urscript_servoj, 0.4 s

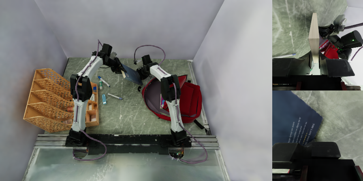R joints 20 139 112 -34 -13 -20, 510 -90 18, 37 38 -85, 69 -73 -3, 0. L joints -18 133 123 -52 35 -45, 468 48 151, 21 -67 -71, 26 -67 70, 20. Camera -185 -18 960, 52 -2 -85, 0 -100 3
servoj([0.3450, 2.4175, 1.9568, -0.6004, -0.2346, -0.3409]) # right
rq_move(255) # right
servoj([-0.3058, 2.3179, 2.1438, -0.9077, 0.6130, -0.7896]) # left
rq_move(197) # left

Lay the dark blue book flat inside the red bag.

servoj([0.3343, 2.3419, 2.0499, -0.8260, -0.2495, -0.3454]) # right
servoj([-0.2678, 2.2340, 2.1517, -1.0346, 0.6520, -0.6950]) # left
rq_move(255) # left
